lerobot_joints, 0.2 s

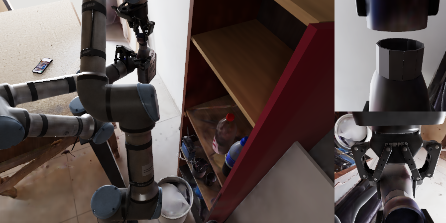R joints -21 -117 -34 -119 90 -144, 352 292 568, 0 0 -100, -53 85 0, 45. L joints -71 -47 -155 6 103 -4, 357 293 458, 82 51 -26, 53 -85 0, 59. Camera 113 -574 1194, 23 56 -80, 92 -39 0
{"right_j1.pos": -21.2, "right_j2.pos": -116.5, "right_j3.pos": -34.5, "right_j4.pos": -119.0, "right_j5.pos": 89.9, "right_j6.pos": -143.6, "right_grip.pos": 51, "left_j1.pos": -71.5, "left_j2.pos": -46.7, "left_j3.pos": -154.6, "left_j4.pos": 5.8, "left_j5.pos": 103.2, "left_j6.pos": -4.0, "left_grip.pos": 68}

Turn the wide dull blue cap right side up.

{"right_j1.pos": -21.2, "right_j2.pos": -116.6, "right_j3.pos": -34.5, "right_j4.pos": -119.0, "right_j5.pos": 89.9, "right_j6.pos": -143.7, "right_grip.pos": 5, "left_j1.pos": -71.1, "left_j2.pos": -47.8, "left_j3.pos": -155.2, "left_j4.pos": 8.7, "left_j5.pos": 102.6, "left_j6.pos": -4.5, "left_grip.pos": 24}
